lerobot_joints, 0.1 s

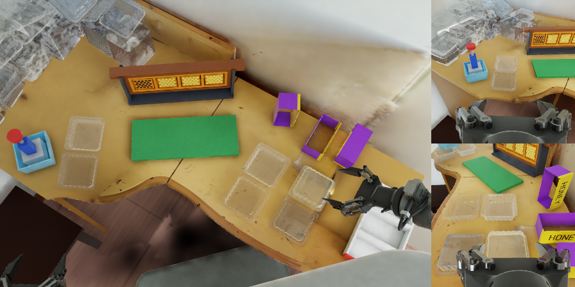R joints -51 -9 -46 106 59 25 -10, 316 -351 86, 55 51 -66, 68 -73 0, 89. L joints 117 -70 -72 -136 -24 33 32, 291 332 220, 78 -22 -58, -25 -97 2, 89. Camera 115 8 1083, 36 -9 -93, -25 -97 0
{"right_j1.pos": -51.0, "right_j2.pos": -8.8, "right_j3.pos": -46.0, "right_j4.pos": 106.3, "right_j5.pos": 59.0, "right_j6.pos": 24.5, "right_j7.pos": -10.4, "right_grip.pos": 100, "left_j1.pos": 117.1, "left_j2.pos": -70.0, "left_j3.pos": -72.5, "left_j4.pos": -136.1, "left_j5.pos": -24.3, "left_j6.pos": 33.2, "left_j7.pos": 32.1, "left_grip.pos": 100}

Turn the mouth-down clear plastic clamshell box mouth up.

{"right_j1.pos": -52.0, "right_j2.pos": -6.7, "right_j3.pos": -47.2, "right_j4.pos": 103.7, "right_j5.pos": 57.8, "right_j6.pos": 26.3, "right_j7.pos": -9.6, "right_grip.pos": 100, "left_j1.pos": 117.1, "left_j2.pos": -70.0, "left_j3.pos": -72.5, "left_j4.pos": -136.1, "left_j5.pos": -24.3, "left_j6.pos": 33.2, "left_j7.pos": 32.1, "left_grip.pos": 100}
